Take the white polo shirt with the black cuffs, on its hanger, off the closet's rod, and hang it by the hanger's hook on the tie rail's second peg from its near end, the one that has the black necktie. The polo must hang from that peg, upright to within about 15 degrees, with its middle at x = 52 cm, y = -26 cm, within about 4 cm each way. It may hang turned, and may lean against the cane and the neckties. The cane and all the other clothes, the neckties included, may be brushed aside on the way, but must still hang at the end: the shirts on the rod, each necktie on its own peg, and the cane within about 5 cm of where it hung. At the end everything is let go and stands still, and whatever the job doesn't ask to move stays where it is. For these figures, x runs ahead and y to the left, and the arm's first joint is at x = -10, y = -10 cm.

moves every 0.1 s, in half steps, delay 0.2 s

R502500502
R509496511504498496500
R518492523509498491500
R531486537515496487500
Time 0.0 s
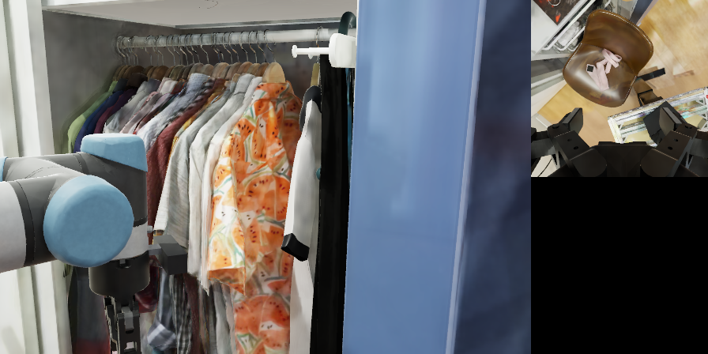C512 R455601395499600497541498409085

R545478554520492480500
R556470569528490473500
R566460585533488469500
R573446596539486462500
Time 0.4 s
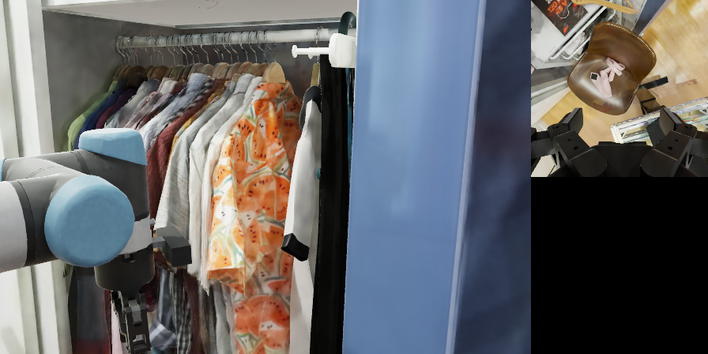C512 R459599399504600503542501409085

R575434606543484458500
R578420612546482454500
R576404616548480450500
R574390616549478445500
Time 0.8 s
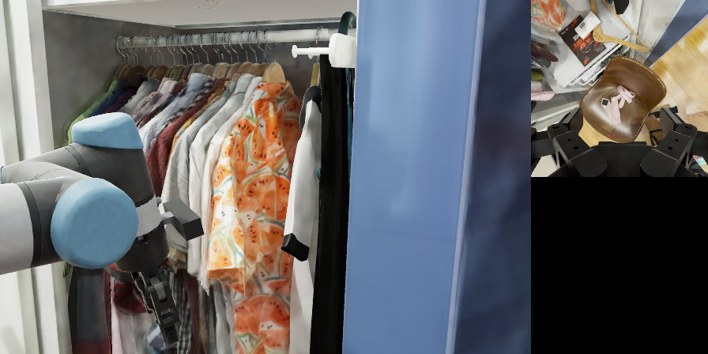C512 R468593410518596519547508412085

R568374615551478443500
R560362609553478441500
R549350602553478439500
R536342591555478437500
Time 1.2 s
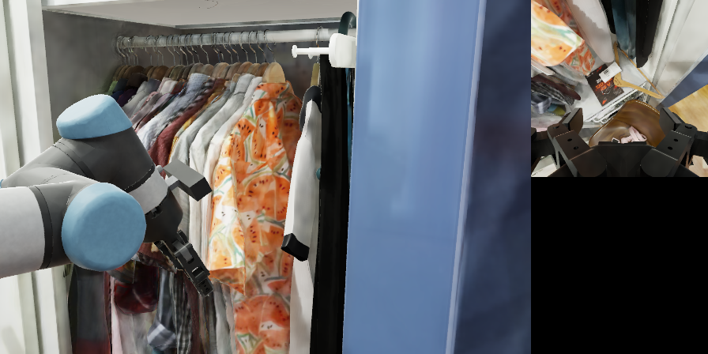C512 R477579424536584540557514419085

R523336580553478435500
R510336567553480435500
R499336556551482437500
R488340543549482440500
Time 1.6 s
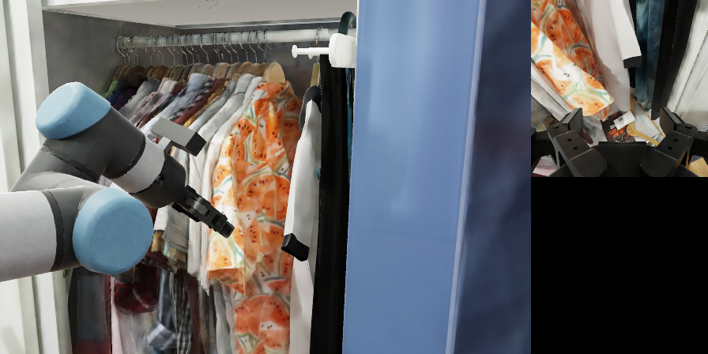C512 R483559436551560561568515428085

R479348532545484442500
R472358521541486444500
R467372511538488449500
R464388505534490453500
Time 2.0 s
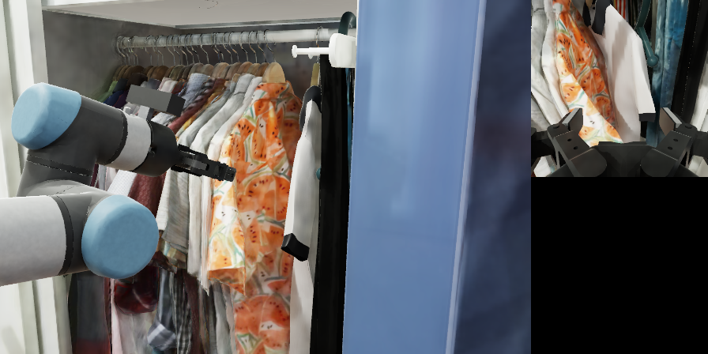C512 R482539442558531575576511436085

R464404499531490459500
R466422497525492466500
R472440496520494472500
R478460496514496481500
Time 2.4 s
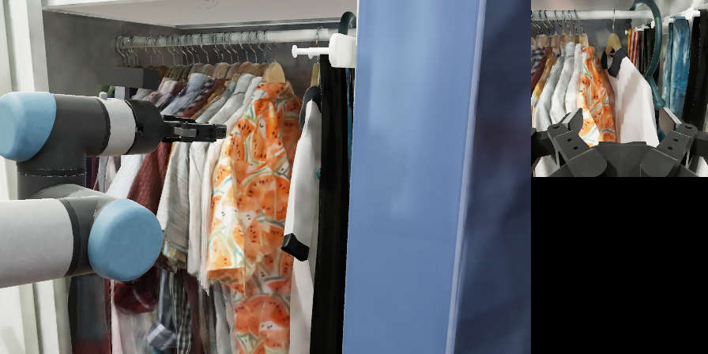C512 R478524442559507580580504441085

R486480499509496487500
R492492501503498494500
R496502502
R498506502
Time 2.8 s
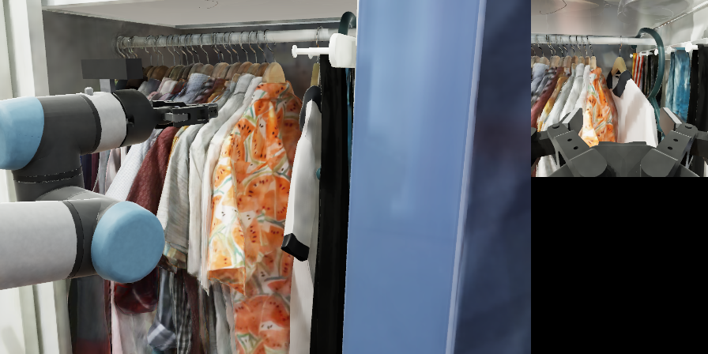C512 R475517442558495582582501442085

R498508502
R498508502
R500508502
R500508502
R500506502
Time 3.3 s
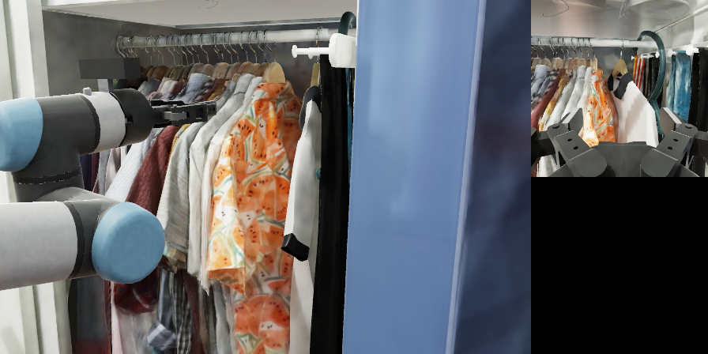C512 R475516442557494582582500443085

R500504500
hold
hold
hold
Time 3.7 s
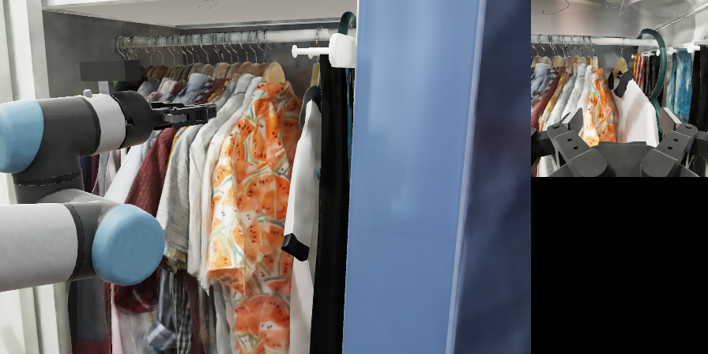C512 R475517442557495582582500443085

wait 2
R505494506
R518482521
R538466547
R561450577498498502500
R584434611
